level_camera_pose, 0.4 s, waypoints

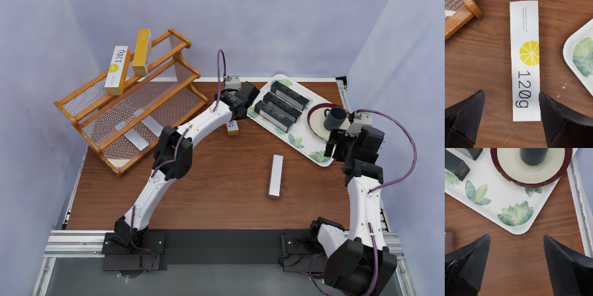R 399 786 454, 13 57 81, 99 0 -16, 67. L 26 869 656, -19 69 70, 98 9 18, 66. Camera 966, 1 87 49, 100 -1 0
R600696364513557581599500484067 L507717414481569570598509518066

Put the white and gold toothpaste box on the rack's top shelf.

R600696364513557581599500484068 L509717418484564575598501521067
